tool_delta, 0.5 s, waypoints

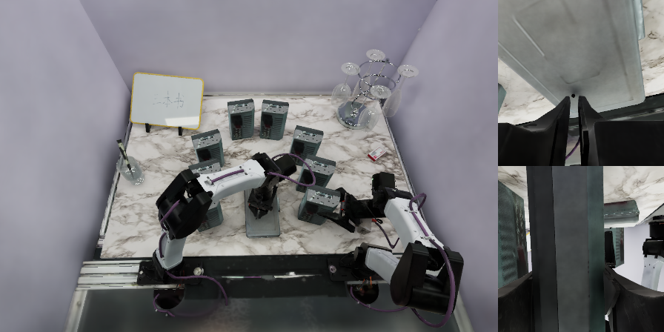R 250 840 332, -68 71 20, -29 -1 -96, 59. L 38 875 322, 1 100 0, 94 -1 -34, 12. Camera 940, 1 87 50, 100 -1 0

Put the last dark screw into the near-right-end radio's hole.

R500500500500500500489 L499498512501499500499
